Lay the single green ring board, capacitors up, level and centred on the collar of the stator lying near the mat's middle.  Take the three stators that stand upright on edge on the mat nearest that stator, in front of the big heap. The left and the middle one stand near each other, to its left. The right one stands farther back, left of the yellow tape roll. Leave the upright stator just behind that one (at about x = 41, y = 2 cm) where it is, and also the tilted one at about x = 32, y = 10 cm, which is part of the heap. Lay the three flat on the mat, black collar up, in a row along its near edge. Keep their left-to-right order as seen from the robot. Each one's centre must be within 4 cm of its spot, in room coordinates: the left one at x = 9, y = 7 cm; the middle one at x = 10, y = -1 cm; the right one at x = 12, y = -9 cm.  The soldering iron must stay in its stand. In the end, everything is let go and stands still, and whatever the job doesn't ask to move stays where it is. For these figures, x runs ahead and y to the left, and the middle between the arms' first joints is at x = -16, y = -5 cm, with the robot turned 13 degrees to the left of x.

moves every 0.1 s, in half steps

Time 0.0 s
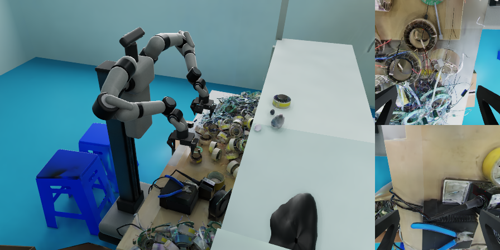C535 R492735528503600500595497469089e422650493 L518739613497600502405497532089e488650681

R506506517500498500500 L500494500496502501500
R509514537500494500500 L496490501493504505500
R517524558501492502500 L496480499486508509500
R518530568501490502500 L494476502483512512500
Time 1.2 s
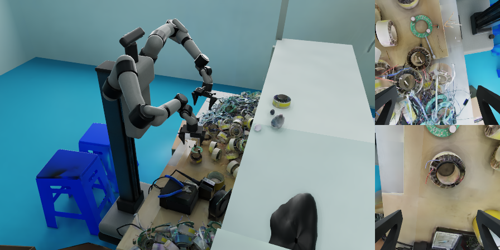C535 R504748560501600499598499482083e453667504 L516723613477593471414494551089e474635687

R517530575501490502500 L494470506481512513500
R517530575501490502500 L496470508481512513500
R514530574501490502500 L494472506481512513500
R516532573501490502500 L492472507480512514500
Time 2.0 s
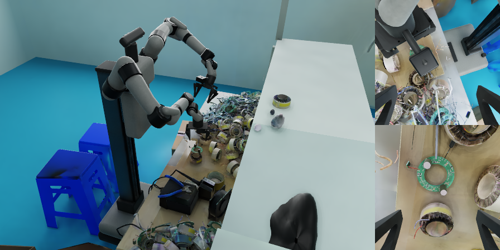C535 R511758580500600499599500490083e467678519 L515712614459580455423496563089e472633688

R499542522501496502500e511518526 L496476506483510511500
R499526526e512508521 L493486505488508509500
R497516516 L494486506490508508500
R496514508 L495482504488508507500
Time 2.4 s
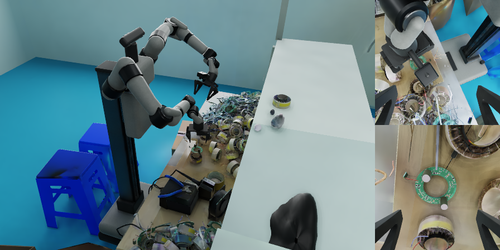C535 R511762583500600500600500491083e469680522 L514707614453573451426497567089e472634688

R497516503 L497482503488508507500
R493516505 L495488504490508508500
R494514506 L497490503491506505500
R496510508 L496492501493506505500
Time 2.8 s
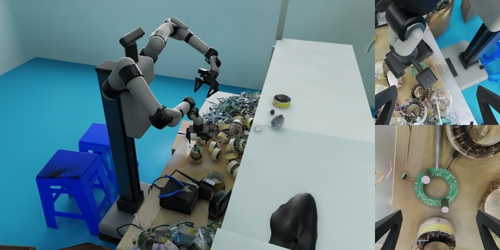C535 R511765583499600500600501491083e469681522 L514705615449569448428499569089e473634688

R498508505 L494492500493506505500
R498504505 L496492499492506503500
R498504505 L496492499492506503500
R498504505 L496494501494506502500
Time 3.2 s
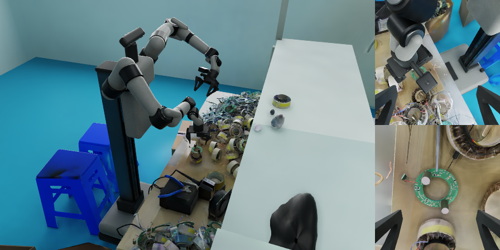C535 R511765583499600500600500491083e469681522 L514703615447566447429500570089e473634688

R497504503 L496498501496504501500
R497502503
L496502499
L496502499
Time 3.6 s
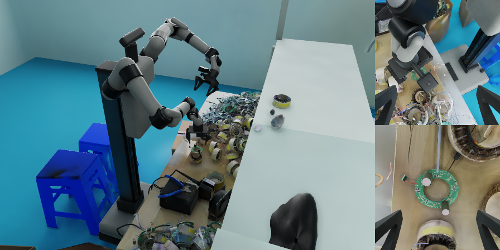C535 R511765583500600500600500492083e469682522 L514702615447565446429500571089e473634688

L497502499
L498502501
hold
hold
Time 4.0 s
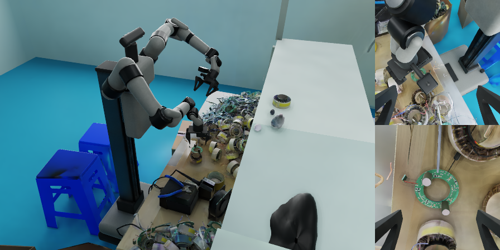C535 R511765583500600500600500492083e468682523 L514703615446565446430500571089e473635688

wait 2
R499508503
R499516503
R496528506
R497532503
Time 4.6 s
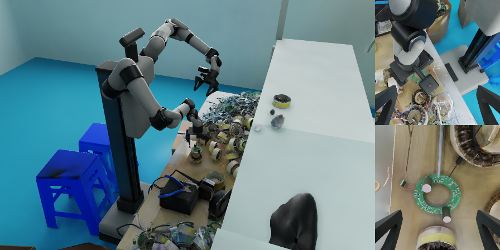C535 R511769584500600500600500492083e468684523 L514703615446565446430500571089e473635688

R496530506
R497522503
R501518502
R502516499
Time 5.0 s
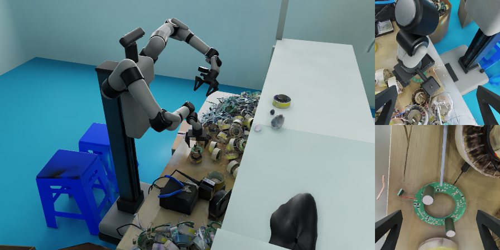C535 R510773585500600500600500492083e468687525 L514703615446565446430500571089e473635688

R500514500
R500512500
R500512500
R502512499
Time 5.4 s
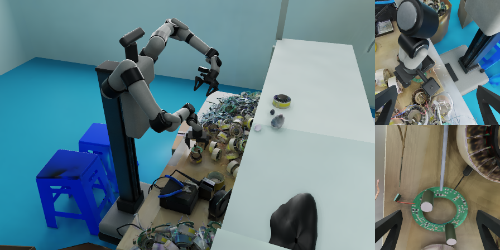C535 R510776585500600500600500492083e468688525 L514703615446565446430500571089e473635688

R499510498
R500504500
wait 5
R501502497
R499504498
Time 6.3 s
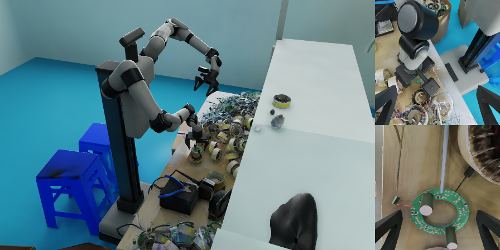C535 R510777585500600500600500492083e467689526 L514703615446565446430500571089e473635688

R500504500
R500506500
R500506500
R500504500
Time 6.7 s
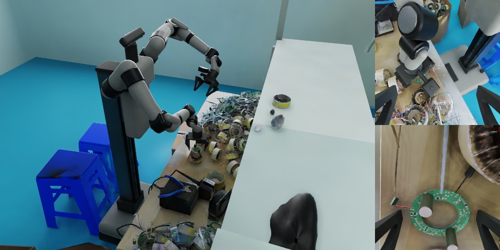C535 R510777585500600500600500492083e467689526 L514703615446565446430500571089e473635688

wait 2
R500504500500500500495
R500504500500500500495
R500504500500500500492
R500504500500500500492
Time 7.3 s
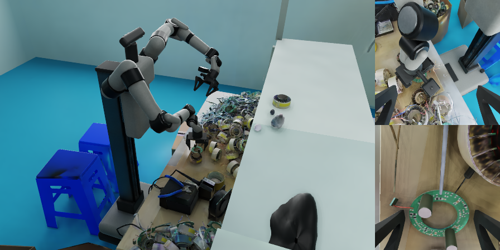C535 R510777585500600500600500492075e467689526 L514703615446565446430500571089e473635688

R497498499500500500492
R497498499500500500492
R497498499500500500492
R500498500500500500492
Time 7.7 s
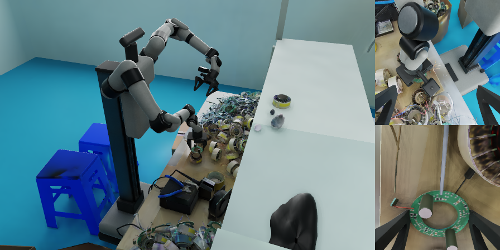C535 R510777585500600500600500492064e467689526 L514703615446565446430501571089e473635688

R498498501500500500492
R498498501500500500495
R498498501500500500495
R499490498498500501506
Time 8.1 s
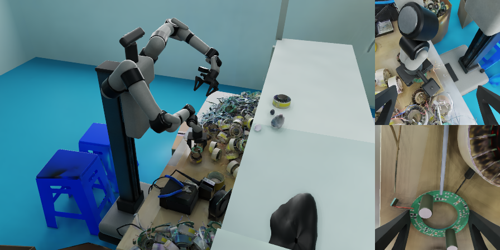C535 R510777585500600500600500492064e467689526 L514703615446565446430501571089e473635688

R499480498
R497456491501502502500
R499432481
R500428460499518503500
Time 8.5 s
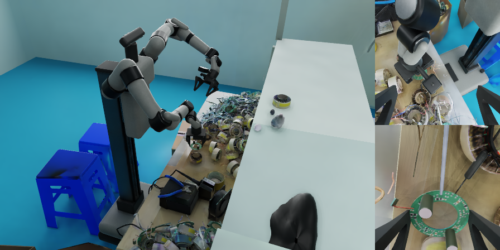C535 R509769584500600500600500491064e467685523 L514703615446565446430501571089e473635688

R504430447498532501500
R497438446501538502500
R493442447501540502500
R496446448500540500500
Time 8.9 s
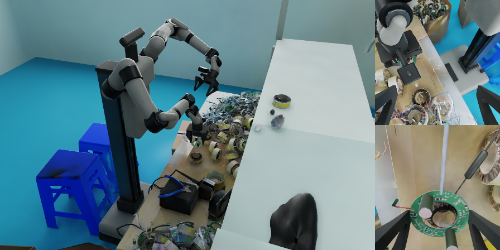C535 R510756573501600499594499465064e464682516 L514703615446565446430501571089e473635688

R492450454501538502500
R490484465501524502500
R498502471498514501500
R509510473497510499500
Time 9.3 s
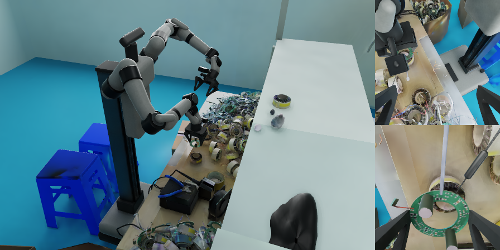C535 R508754568499600500588500453064e461681513 L514703615446565446430501571089e473635688

R501514485
R503510490e501490496
R504510492e503486497
R498510494
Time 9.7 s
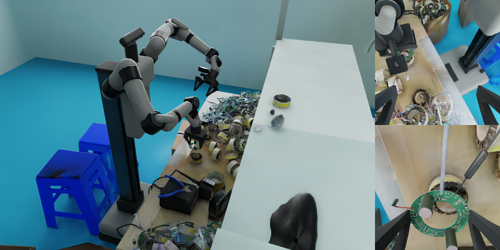C535 R507757567499600500587501451064e461681512 L514703615446565446430501571089e473635688

R506506494
R502510493
R502508493
R501504496e504484499
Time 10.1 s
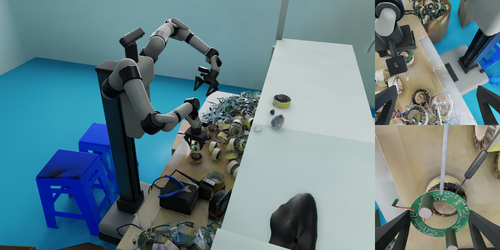C535 R508758566499600500587501451064e461681512 L514703615446565446430501571089e473635688

R501500496e504484499
R501496497
R506494498
R506496498
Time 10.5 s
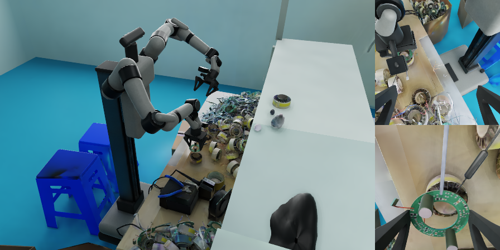C535 R507759566499600500587501451064e461680512 L514703615446565446430501571089e473635688

R504496499
hold
hold
hold
R501508497500500500507
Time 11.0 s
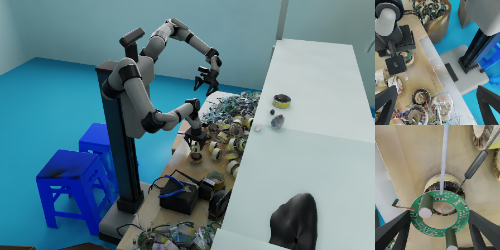C535 R508758565500600500587500451064e462679512 L514703615446565446430501571089e473635688

R500516494
R498526490
R497530491
R496528489e503490501
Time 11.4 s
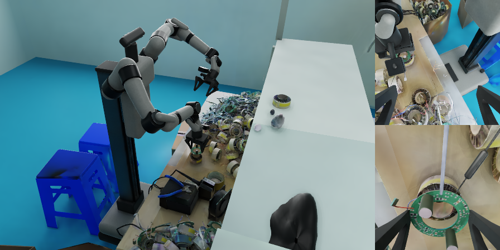C535 R509762564500600500587500451064e461679512 L514703615446565446430501571089e473635688

R496516495e504484501
R498512494
R505508496
R501512497
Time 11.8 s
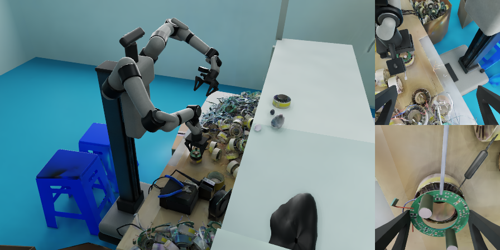C535 R508765562499600500587501451064e462678512 L514703615446565446430501571089e473635688

R497512499
R497514499e506490504
R498514501e506490504
R498508501
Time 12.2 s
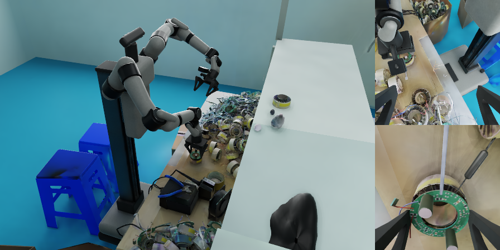C535 R508767562499600500587501451064e462677513 L514703615446565446430501571089e473635688

R500504500
R498506501
R498504501
R496504501
R496504501
R496504501
R496504501
R498504501
hold
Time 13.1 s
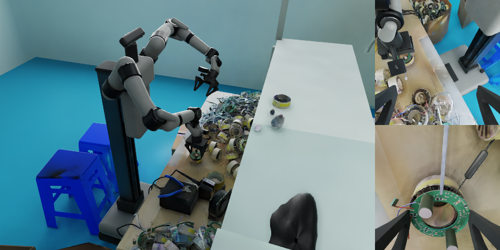C535 R509768562499600500587500451064e463677513 L514703615446565446430501571089e473635688

R500502500500500500514
R499500498500500500514
R500498500500500500510
hold
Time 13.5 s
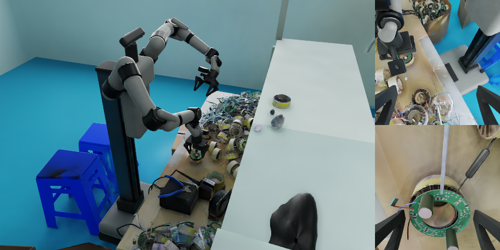C535 R509768562499600499587500451077e463677513 L514703615446565446430501571089e473635688

hold
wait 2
R500486500
R500472500
R511444507508504497500
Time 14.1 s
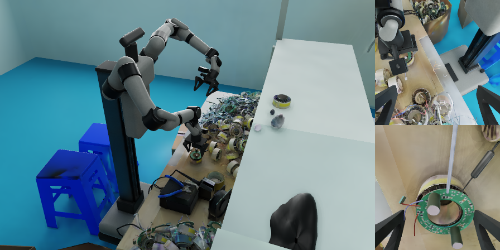C535 R508765563499600501587502451077e462676513 L514703615446565446430501571089e473635688

R529420502510506492500
R556422497517508488487
R573438495522510485487e494456483
R576466487521510488483e499470492
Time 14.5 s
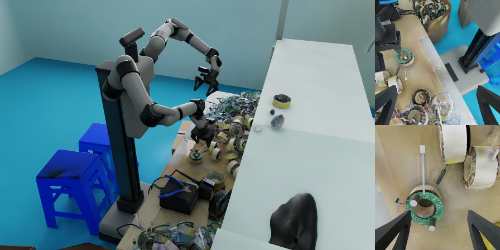C535 R520752564509599514585500447061e461669509 L514703615446565446430501571089e473635688

R568486477514508493492
R556498479509506495500
R540498487508504497500
R531506497506502498500
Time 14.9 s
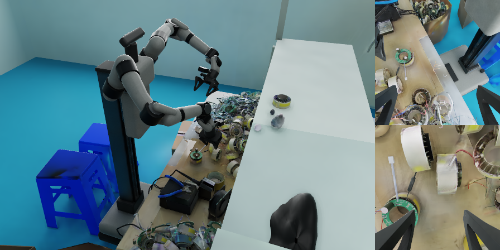C535 R529751559512597519582501443054e462668509 L514703615446565446430501571089e473635688

R523514504
R521518505504500499500
R517514506
R510514505504500499500
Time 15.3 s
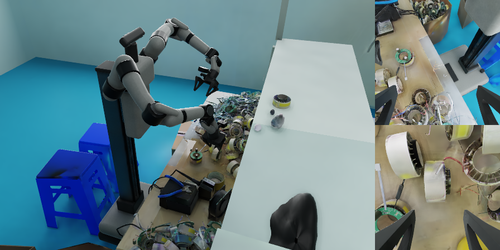C535 R533754559514597520582499443054e463669511 L514703615446565446430501571089e473635688

R506512506
R504512505
R504512505
R505510507
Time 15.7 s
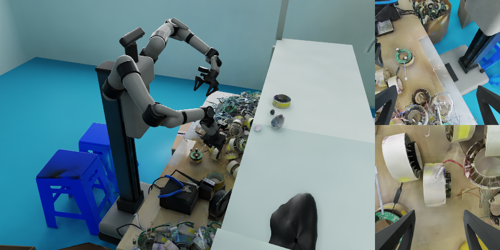C535 R534756560515597520582500443054e463670511 L514703615446565446430501571089e473635688

R505510507
R501508504
R501504502
hold
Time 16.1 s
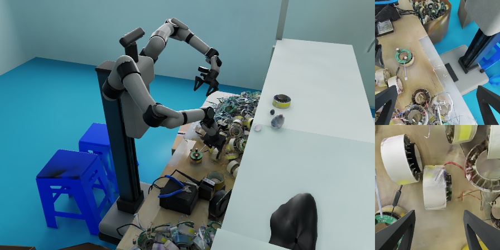C535 R534757560515597521582500443054e464671512 L514703615446565446430501571089e473635688

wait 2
R501506504
R502512506
R502520510503496501500
R500524513
